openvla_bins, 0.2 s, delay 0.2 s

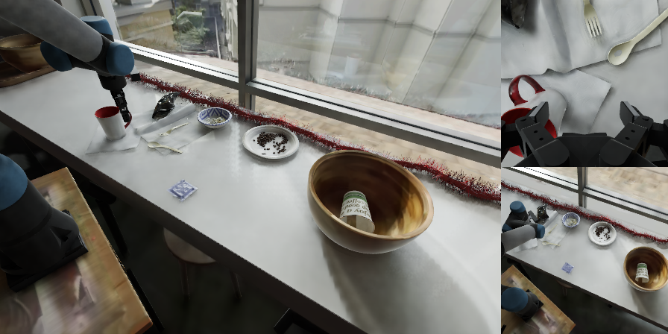R -456 -193 882, -7 71 70, 51 63 -58, 85. Camera 589, 2 -74 -67

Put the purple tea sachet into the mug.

160 155 112 125 162 157 255
